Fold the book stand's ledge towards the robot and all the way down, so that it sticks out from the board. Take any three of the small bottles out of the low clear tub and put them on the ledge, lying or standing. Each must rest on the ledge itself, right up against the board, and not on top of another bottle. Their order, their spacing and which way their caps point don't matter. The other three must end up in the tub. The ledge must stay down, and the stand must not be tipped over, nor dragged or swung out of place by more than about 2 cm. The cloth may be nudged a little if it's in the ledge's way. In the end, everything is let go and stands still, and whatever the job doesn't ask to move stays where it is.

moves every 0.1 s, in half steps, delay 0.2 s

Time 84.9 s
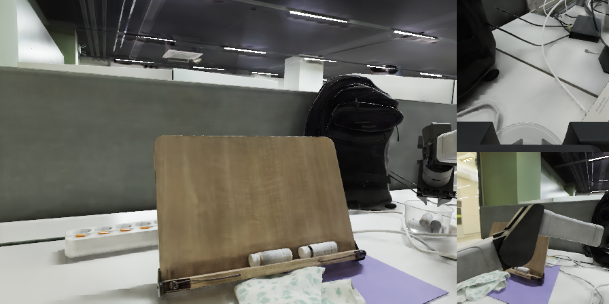C506 R640554453548547574584499446024

R485518504
R485510507
R485506507
R485504507
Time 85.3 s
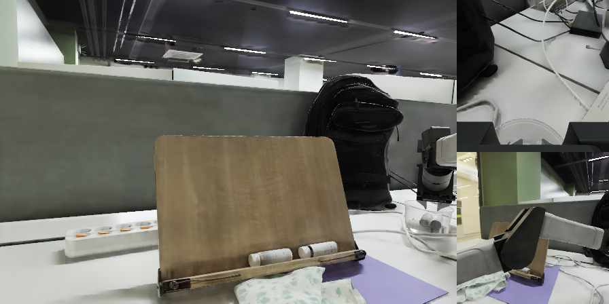C506 R640557453548548573584499446024

R485504507
R487504506
R493504504
hold
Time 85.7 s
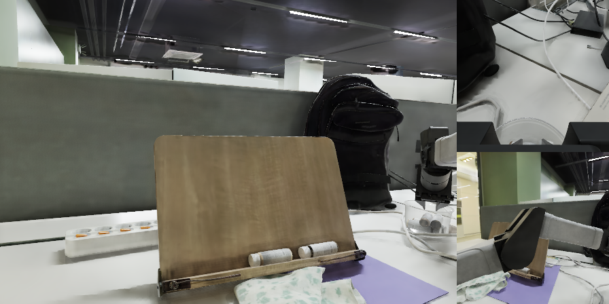C506 R639557453547548574584499446024

hold
R504500499
R504500499
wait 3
R500506500
R502512499498500501500
R500518497
R500522497
R497520497497500503500
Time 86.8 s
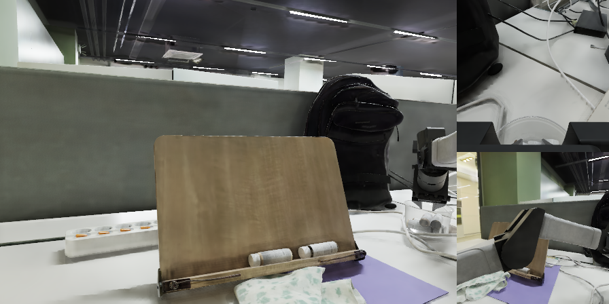C506 R638559453547549574585499447024

R499520498
R499522498
R499514498
R499508498
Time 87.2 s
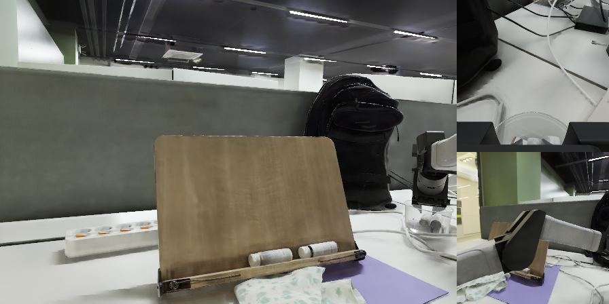C506 R637561453547550573585498447024

R499508498
R499508498
R497508500
R497508500
R499508498
R499506498
R499506498
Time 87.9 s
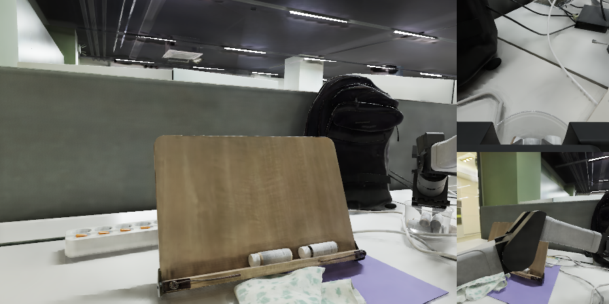C506 R638561453547549573585499447024

R497506497
R497508497
R497508497
R497506497
R497508497
R499512496
R499510496
R499510496
R498510494
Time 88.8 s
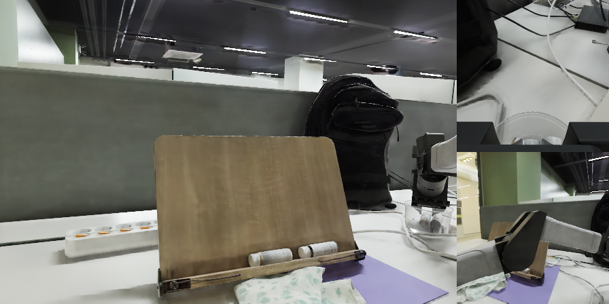C506 R638561454547549574584500446024

R498510494494498499500
R498510494494498499500
R498510494493498501500
R498510494493500501500
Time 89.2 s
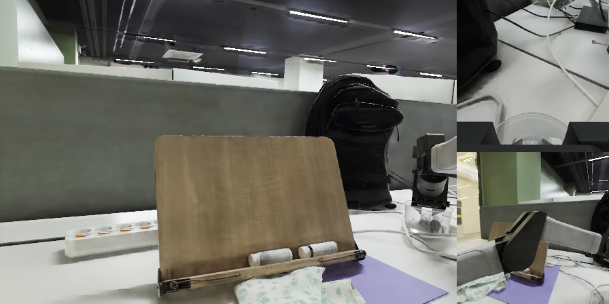C506 R638561454547548574584500446024

R498510494494500499500
R499508496
R500508497
R500508497
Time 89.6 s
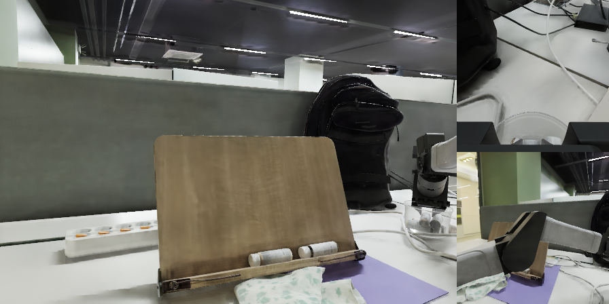C506 R638561453547550573584500446024

R500506497
R500506497
R500508497
R500506497
R500506497
R499506496
R499506496
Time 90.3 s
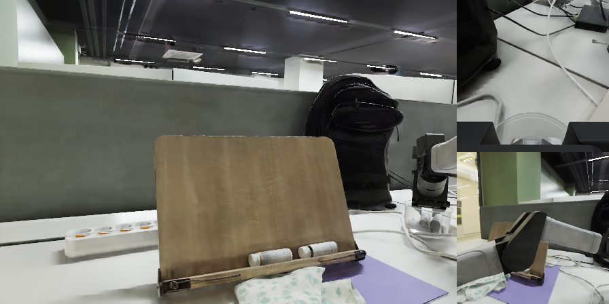C506 R638561454547549573585499447024

R500500497
R500492497
R498494494497500503500
R495492494494500505500
